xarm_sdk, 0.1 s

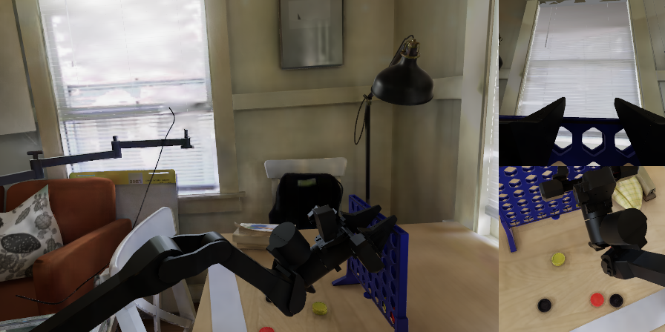R 669 -31 258, 78 -30 55, -37 -93 2, 60. Camera 197 -479 486, 40 90 -19, 91 -42 -6
arm.set_servo_cartesian([669.3, -31.3, 257.8, 1.7, -56.9, 157.1])
arm.set_gripper_position(594)

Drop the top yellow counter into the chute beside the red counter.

arm.set_servo_cartesian([663.1, -21.4, 273.1, 1.2, -65.3, 159.0])
arm.set_gripper_position(593)
